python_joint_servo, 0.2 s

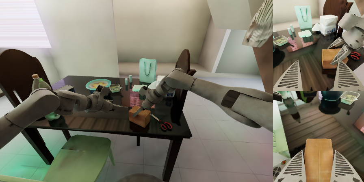R joints -6 -30 -67 -79 47 -58 25, 504 12 85, 29 48 -83, 84 -55 -3, 98. L joints 59 58 11 -126 -68 55 7, 450 136 185, 68 -46 -58, -56 -83 0, 118. Base. Camera -117 24 623, 86 0 -51, 0 -100 0
right.servo_j([-0.112, -0.530, -1.175, -1.382, 0.822, -1.004, 0.437])
right.gripper.move(0.098)
left.servo_j([1.033, 1.004, 0.190, -2.205, -1.193, 0.952, 0.116])
left.gripper.move(0.118)
base.move(0.000, 0.000, 0.000)

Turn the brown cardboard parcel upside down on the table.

right.servo_j([-0.116, -0.530, -1.175, -1.381, 0.821, -0.998, 0.433])
right.gripper.move(0.070)
left.gripper.move(0.120)
